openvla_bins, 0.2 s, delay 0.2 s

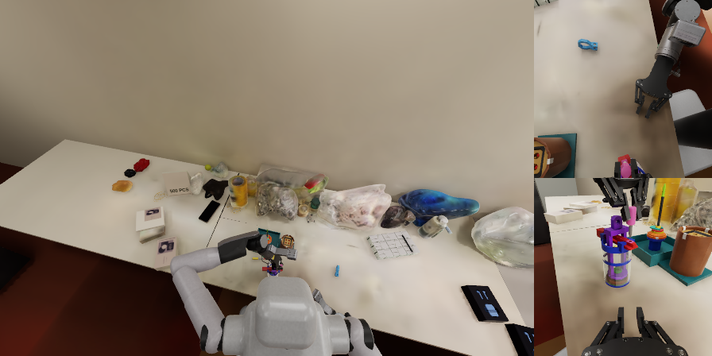R 155 594 1102, -73 -32 60, 66 -56 50, 16. L 75 466 1067, 45 67 59, -26 73 -63, 13. Camera 1269, 2 -65 -76

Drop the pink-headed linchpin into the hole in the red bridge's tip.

128 128 128 128 128 128 55 128 130 131 128 128 128 0
